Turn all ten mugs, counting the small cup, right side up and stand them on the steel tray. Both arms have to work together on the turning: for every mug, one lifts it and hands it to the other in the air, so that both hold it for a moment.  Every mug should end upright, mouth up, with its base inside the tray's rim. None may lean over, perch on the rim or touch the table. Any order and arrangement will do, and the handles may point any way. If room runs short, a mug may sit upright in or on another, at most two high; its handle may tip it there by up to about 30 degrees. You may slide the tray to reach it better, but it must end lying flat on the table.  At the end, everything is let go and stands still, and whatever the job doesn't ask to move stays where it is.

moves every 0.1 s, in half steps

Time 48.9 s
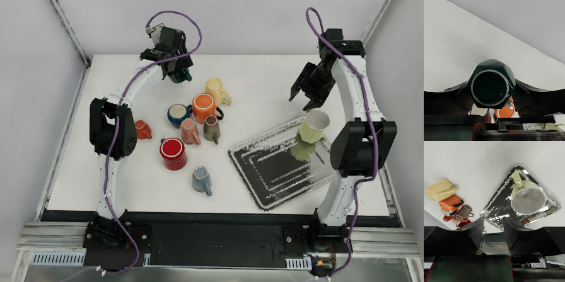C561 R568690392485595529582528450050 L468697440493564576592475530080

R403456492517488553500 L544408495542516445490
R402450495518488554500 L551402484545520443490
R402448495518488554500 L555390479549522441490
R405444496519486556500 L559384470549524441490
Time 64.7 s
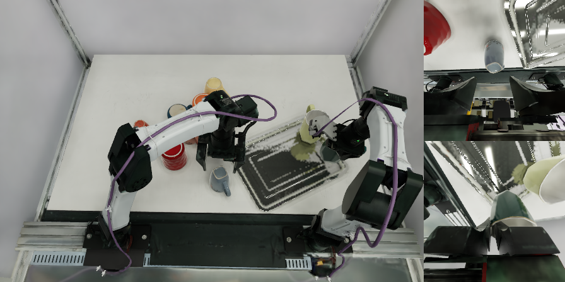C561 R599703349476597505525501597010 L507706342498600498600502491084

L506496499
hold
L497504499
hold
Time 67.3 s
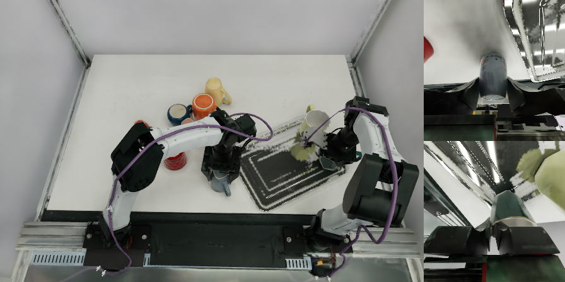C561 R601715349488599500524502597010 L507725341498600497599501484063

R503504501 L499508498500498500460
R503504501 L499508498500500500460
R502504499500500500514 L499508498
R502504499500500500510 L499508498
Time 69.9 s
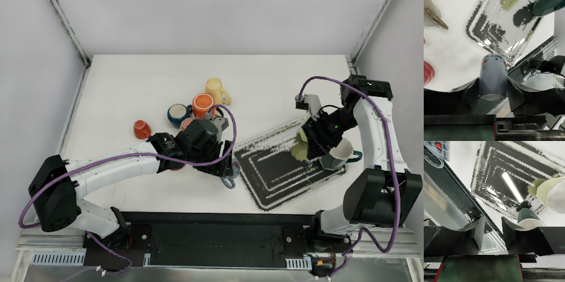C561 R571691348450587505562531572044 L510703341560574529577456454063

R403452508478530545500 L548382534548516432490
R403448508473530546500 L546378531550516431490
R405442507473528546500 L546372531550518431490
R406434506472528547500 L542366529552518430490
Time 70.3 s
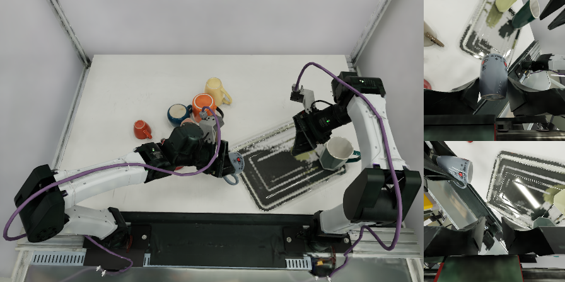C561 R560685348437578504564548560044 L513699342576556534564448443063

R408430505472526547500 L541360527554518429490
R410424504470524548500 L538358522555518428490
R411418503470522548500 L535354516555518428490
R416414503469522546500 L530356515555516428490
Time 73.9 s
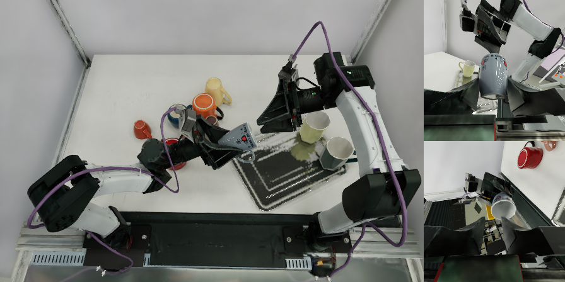C561 R531653348406533500533594507043 L519666344592468522510464407063

R451502496526508524500 L502506499
R441496498524512521500 L502504499
R442490504516512516500
R448498510505510509500
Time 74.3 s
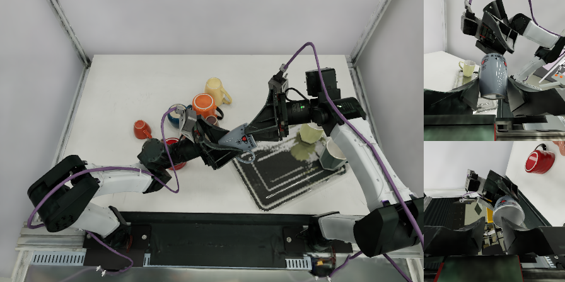C561 R522655344403525503525596514043 L520667344592468522510463407063

R468504517498510504500
R485504514496506500500
R497504511498506501460
R501508509500504500460
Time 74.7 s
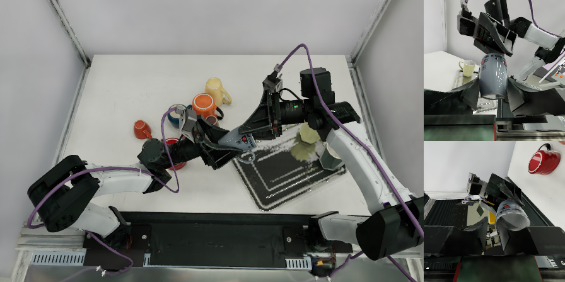C561 R519654345403523504524597511030 L520667344592468522510463407063

R501508509502504499471
R504500500498500501493 L503514498500502507490
R503498498498500501493 L502514496501502506490
R503498498498500501493 L502514496501502506490
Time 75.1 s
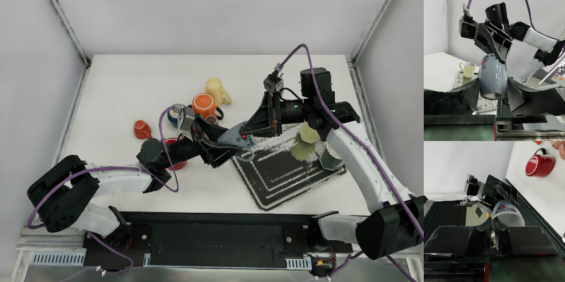C561 R519655346403525506525596512008 L519665345591467523510462408063

R502498496 L502512496501502506529
R502498496 L502512496501502506529
R502496496 L502512496501502506527
R502496496499500503495 L501506497
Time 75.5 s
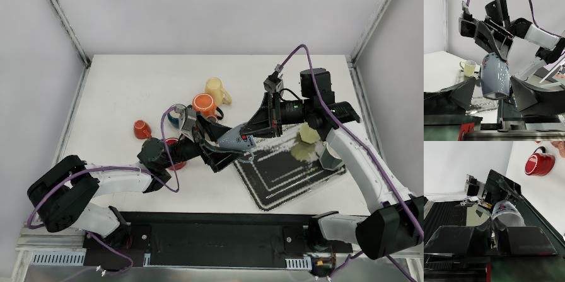C561 R520656346403525506526596510007 L519667345592469523511463408090

R501494497502498503495
R501494497502498503495
R501496497 L499496498
R506494499 L494494497
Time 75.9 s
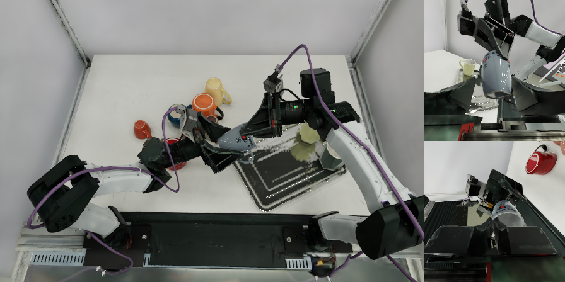C561 R520656345403525505525596510007 L520668345593470522510463408090

R512492500 L488496495501502497500
R515492503 L483496494
R514492501 L480502493
R527504487508492493495 L465532488501506513500
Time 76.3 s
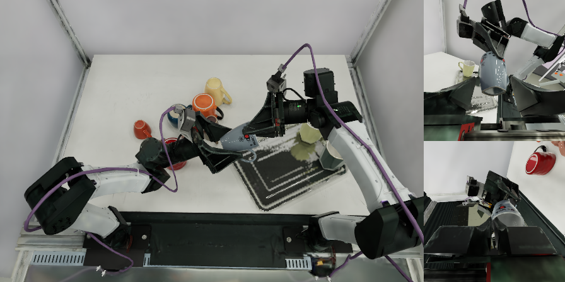C561 R522655346403524506524597509007 L518666343593469520509465407090

R539516475511488484495 L451560484504508530500
R533516478510490485495 L460560487501508530500
R523534468518486480495 L467556491506512538500
R513546460527484475495 L473558497508514546500
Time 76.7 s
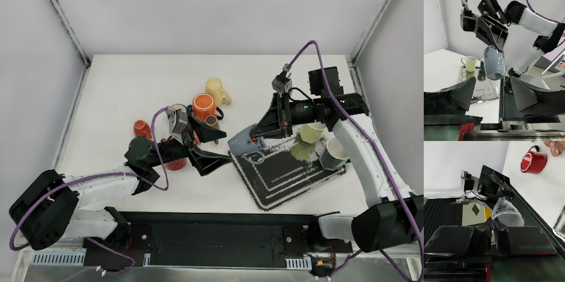C561 R526657344405530504530594516007 L512669342596478516509471405090

R514556461536480470495 L471566506511516554493
R517564467540478465495 L469556511514516555493
R523566472539476463495 L476564514510518557495
R528566481539476463495 L477584520506518561500
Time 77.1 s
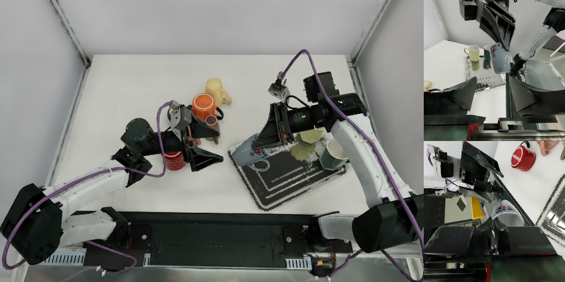C561 R528665340409541501539586534007 L507673345600499510510483402084

R534566491536476463495 L477588528504516562500
R540568502536476463495 L474586531504514562500
R546568508533476462495 L468586540507510563500
R550568510532476460495 L462586546510508564500
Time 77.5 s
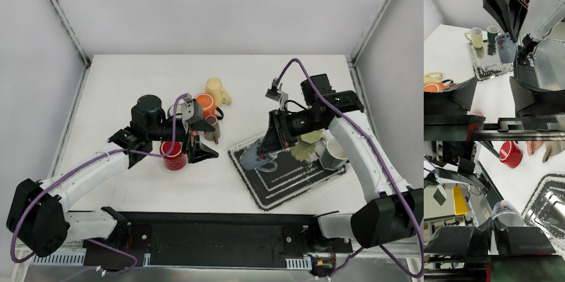C561 R532674340416554499546573551007 L504679352597525506508492401084

R554566513531474461495 L457586546511510563500
R556566516530472459495 L455586545511512563500
R561568517527472459495 L450584541511516563500
R562570515525470460495 L449580539512518560500
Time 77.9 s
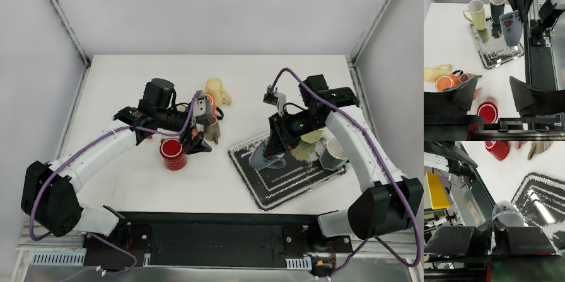C561 R538683343425566498550558565007 L500687360587549504503503400084

R564568514524468458495 L448578538512520560500
R565570513524466458495 L448576538511522558500
R564570514524466458495 L447570540509522559500
R564568514524466458495 L447564540509522559500
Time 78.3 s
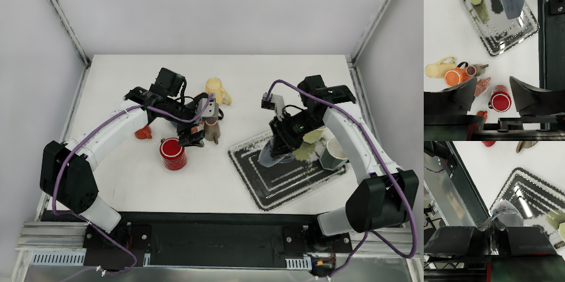C561 R545690347436577499548541578007 L495694368572569501491511401084

R565568513521466457495 L445556541508522560500
R568568513521466457495 L444550540505524560500
R569566515520464456495 L444544540503524561500
R573564513520464456495 L442540536500524563500
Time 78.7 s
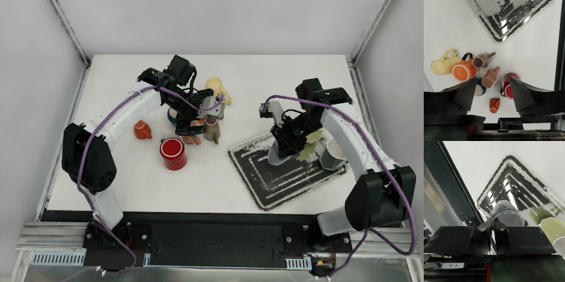C561 R551697349447585500542526587007 L492697377556583500479514403084

R574560515518464455495 L439536531497524562500
R575556514518466455495 L436532529494524564500
R562544507511474463495 L446530506492518549500
R561540506510476466495 L446530499488516547500
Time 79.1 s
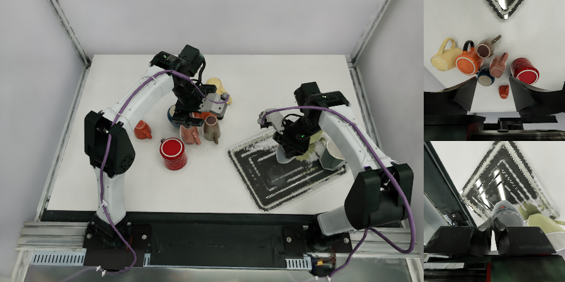C561 R558704352461592503532511594007 L485699386533594499465511407084

R559534505509478467495 L449530493488516542500
R559534505509478467495 L459524501489516541500
R549526501506482471495 L466526497490512534500
R543522498504484475495 L471528489489508529500
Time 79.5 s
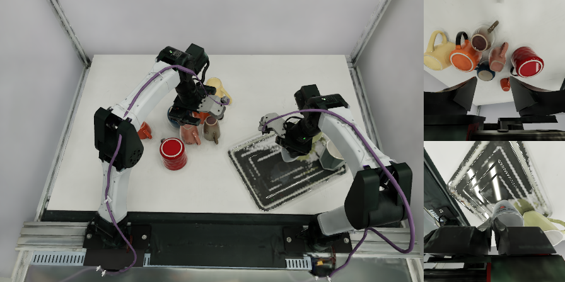C561 R563707354468595505526504597007 L482700388519598497459506409084

R539518496501486478495 L474528487490506522500
R535516493500488479495 L480528493491506519500
R533516490498488480495 L483532498491504517500
R533516490498488480495 L484534500493504516500
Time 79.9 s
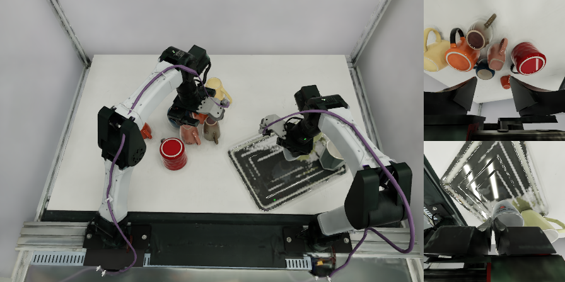C561 R564708354471596506522501598007 L480702389514599497456503410084

R532516488498488480495 L485534497493504516500
R530514487496490481495 L486528496492502514500
R528512488497492483495 L487526494491502512500
R525510488495494484495 L490524492493500511500
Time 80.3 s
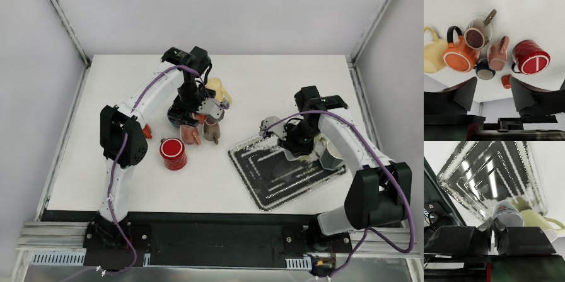C561 R565708355473596506520500598007 L480703390512599497455502411084

R525510488496494486495 L489520490492500510500
R524510486496494486495 L489516490493500509500
R521510488495496487495 L491516489492500510500
R516506488497498490495 L491516489492500507500
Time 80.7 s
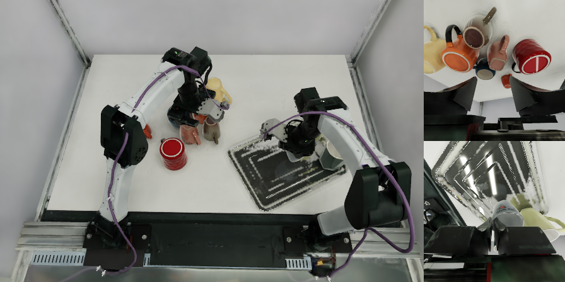C561 R568709354477597505518499598007 L479705390510599496455501411084

R509502492497498495495 L494514490494500506500
R505500493 L495506491
R501500495 L496502493
R500500496 L496502493
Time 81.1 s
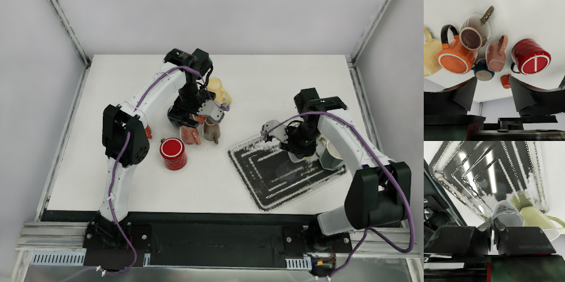C561 R569710354479598504517500599007 L479705390508600495455499411084

L497502495
L498502497
hold
hold
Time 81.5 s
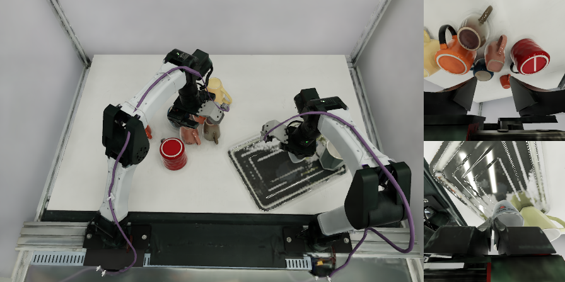C561 R569710353479598504517500599007 L478706389508600494455498411084

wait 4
R506504510500500504495 L505504497502498499500
R512508521501498509495 L509510495505494497500
R523510528502498511495 L510520494505494497500
R526514533503496510495 L513520502509492492500
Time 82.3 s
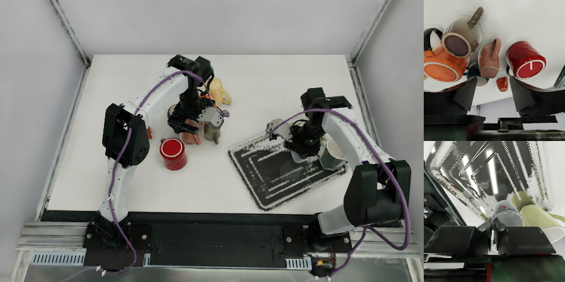C561 R572711354477597503519502598007 L478711386505599489455492411084

R525512534505494509495 L514518515513494490500
R522508538507494508495 L512520521513496490500
R519508536507494505495 L515524521514496492500
R519508536507494505495 L514528520512496493500
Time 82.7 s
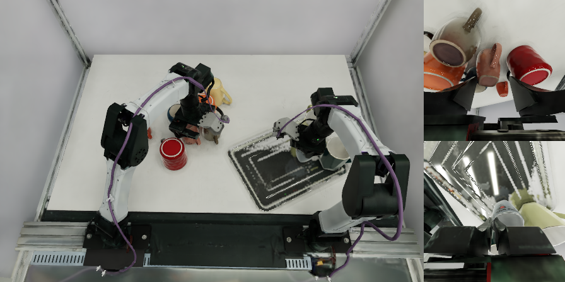C561 R577714357474597502519503598007 L478718385505599489456493410084

R514510529507496500495 L513528518510498494500
R513514522504498500495 L514524520512498493500
R506514518 L513520518509498492500
R499516514 L512520516510498494500
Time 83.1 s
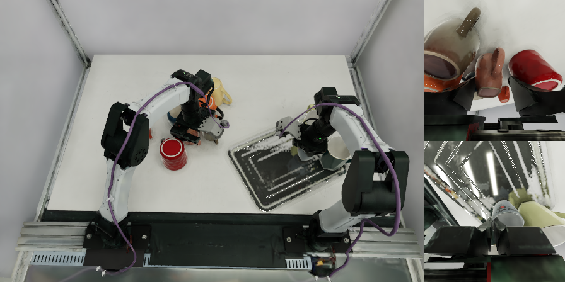C561 R579715358474597503518502598007 L478723385505599490456494410084

R499520510 L512514516508498493500
R499522510 L511514515509498495500
R498514508 L509502511506498494500
R498504508 L507496508505498497500
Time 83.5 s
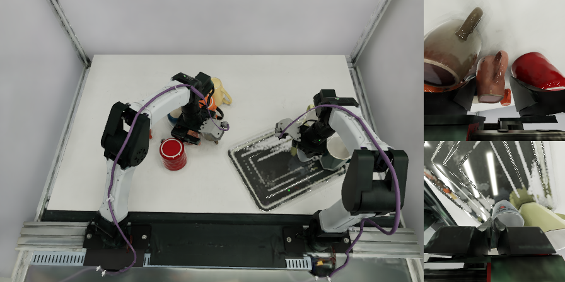C561 R579717358474597503518502598007 L478726386506599492456495410084

R498502508 L507490508505498497460
R498502508 L504490507504498495460
R498502508 L505490509504498495460
R498502508 L504490507504498495460
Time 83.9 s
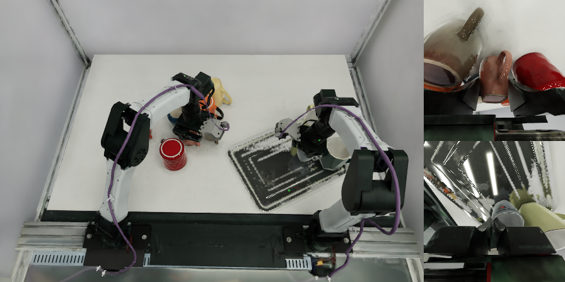C561 R579717358474597503518502598007 L478726386506599492456496410064

R498502508 L504490507502498496460
R500502507 L506490506504498495460
R500502507502498499514 L506490506
R500502504502500499514 L504490507
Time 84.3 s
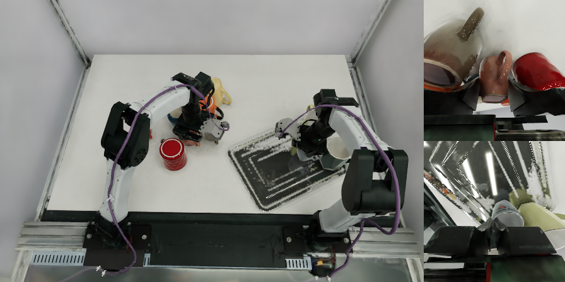C561 R579717359474597504518501598013 L478726386506599492456496410064

R500500504502500499512 L503490505
L503490505
L505490504
L504490502
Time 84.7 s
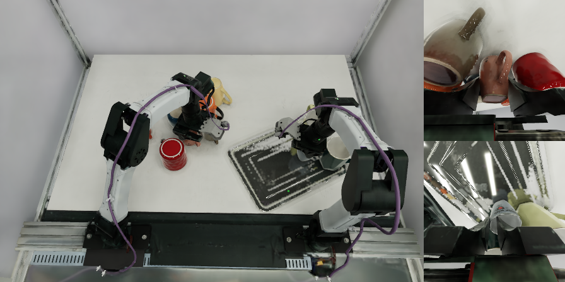C561 R579717360474596505518500598020 L479725386507600493456496410064

L504492502
R499466491496500500500 L498460497498500501490
R500430484 L495428491
R482418485492502507500 L494402490497500499490
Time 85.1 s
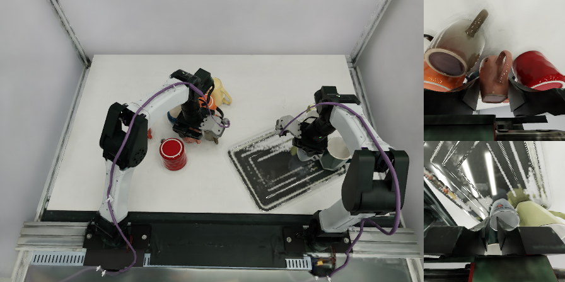C561 R579713360474597505518500598020 L479720387508600494457498410064

R465424484489506516500 L493390488497502495490
R448438475484508524500 L489392481494502494490
R452456473484510524500 L487418478491504496490
R436468477482516532524 L492436486499506487490
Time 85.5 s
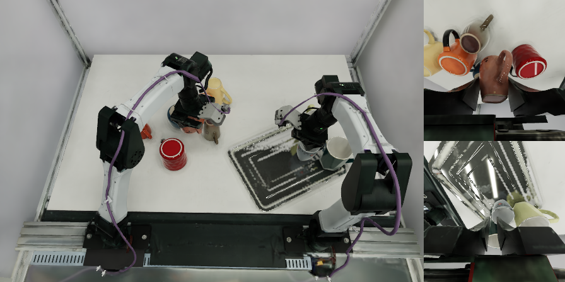C561 R574704360469595503519504598023 L480705387513599496457502410064

R421474484481522539524 L496452493508512474490
R403478489482526548518 L499450491517516462490
R395476492482528552500 L505448493525518455490
R393472491480528553500 L515450498531520450490
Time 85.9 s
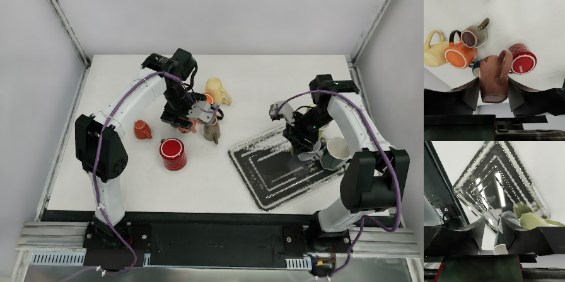C561 R563702358453588499527515595043 L476697382528596501456513411064

R392468489479528554500 L526456501534522448490
R391464488477528555500 L533464501537524448490
R390462486478528557500 L539468503539524447490
R392458487476526558500 L545466501540524446490
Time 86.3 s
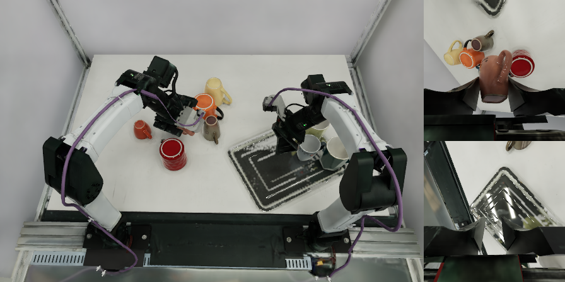C561 R549700357435576498533530589043 L476693377548587511456535417064

R393452488476526558500 L548464502542524445490
R394440493479524559500 L552462502544522444490
R395434495479522559500 L553460499543520442490
R398428497480518561500 L553456499543520442490
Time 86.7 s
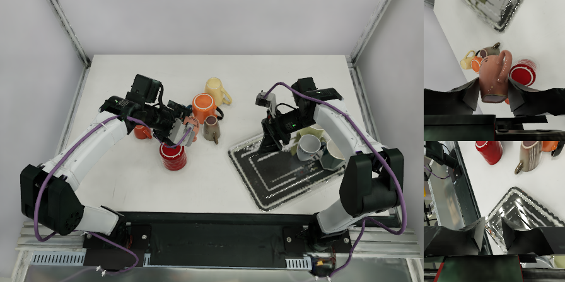C561 R535696355420560498534548581043 L479692372568571519461556427064

R403424501478516562500 L550450498541520443490
R410422502478514562500 L546446496541520443490
R414418504477512560500 L543444494542520445490
R422412502477506560500 L538442485544522444490
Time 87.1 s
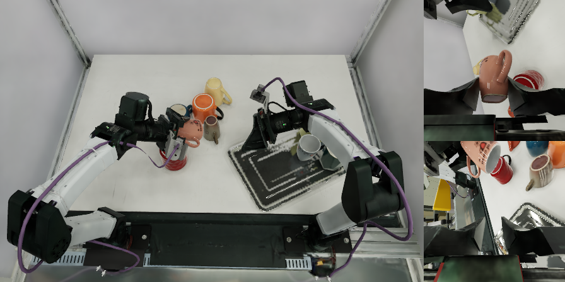C561 R523692355409541499528565571043 L483690367583551523472574439064

R428406503477502560500 L534438482545522446490
R436406501476498558500 L529432478546524445490
R443408498474496555500 L526430478549524448490
R459418497485494541500 L523436489539518461490
